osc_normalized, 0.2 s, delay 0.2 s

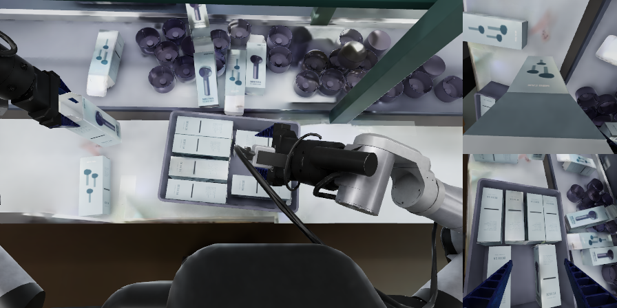R 339 -69 247, 31 59 -75, 95 -13 30, 76. L 439 390 240, -3 -17 -98, 97 22 -7, 69. Camera 167 11 884, 25 -3 -97, 0 -100 3

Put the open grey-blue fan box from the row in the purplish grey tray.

[0.010, 0.005, 0.026, 0.016, -0.028, 0.002, -0.47, -0.015, -0.119, 0.047, -0.078, 0.025, 0.064, -0.27]
